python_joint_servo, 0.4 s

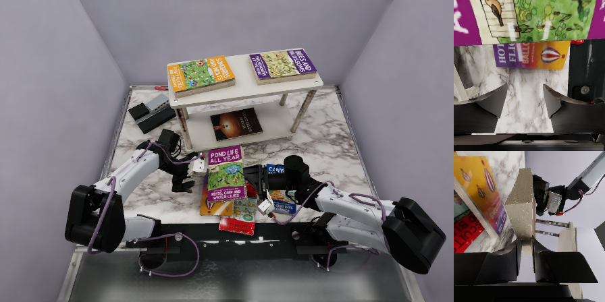R joints 40 64 18 27 -44 -105, 186 -20 157, 5 97 -23, 1 23 97, 22. L joints -16 77 46 -50 41 73, 196 168 76, -7 -65 -75, -100 4 6, 80. Camera -110 43 851, 49 -1 -87, -1 -100 0
right.servo_j([0.706, 1.123, 0.315, 0.479, -0.771, -1.827])
right.gripper.move(0.022)
left.servo_j([-0.272, 1.345, 0.804, -0.878, 0.708, 1.267])
left.gripper.move(0.080)

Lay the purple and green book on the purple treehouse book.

right.servo_j([0.689, 1.108, 0.322, 0.464, -0.793, -1.814])
right.gripper.move(0.000)
left.servo_j([-0.260, 1.325, 0.836, -0.887, 0.705, 1.284])
